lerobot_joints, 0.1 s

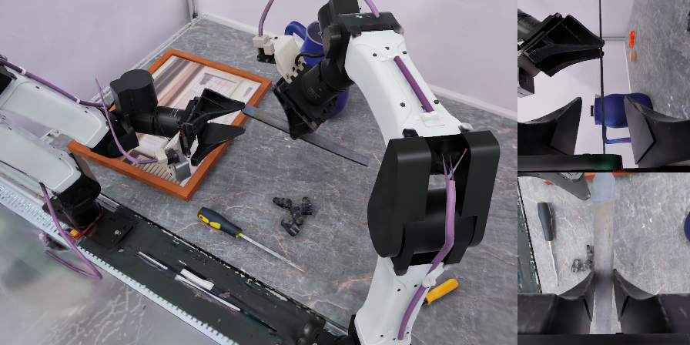R joints 36 101 98 -64 -26 -45, 278 -29 198, 1 57 -82, 100 -4 -1, 24. L joints -24 69 11 55 48 91, 249 79 186, 29 -96 -1, -2 1 -100, 58. Camera -205 -227 716, 54 31 -78, 50 -87 0
{"right_j1.pos": 36.3, "right_j2.pos": 101.0, "right_j3.pos": 98.3, "right_j4.pos": -64.3, "right_j5.pos": -26.4, "right_j6.pos": -44.9, "right_grip.pos": 29, "left_j1.pos": -24.4, "left_j2.pos": 68.6, "left_j3.pos": 11.4, "left_j4.pos": 55.5, "left_j5.pos": 48.2, "left_j6.pos": 90.6, "left_grip.pos": 69}

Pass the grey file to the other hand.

{"right_j1.pos": 36.4, "right_j2.pos": 101.2, "right_j3.pos": 98.4, "right_j4.pos": -64.5, "right_j5.pos": -26.1, "right_j6.pos": -44.8, "right_grip.pos": 0, "left_j1.pos": -24.3, "left_j2.pos": 72.2, "left_j3.pos": 12.8, "left_j4.pos": 58.4, "left_j5.pos": 48.1, "left_j6.pos": 90.3, "left_grip.pos": 70}
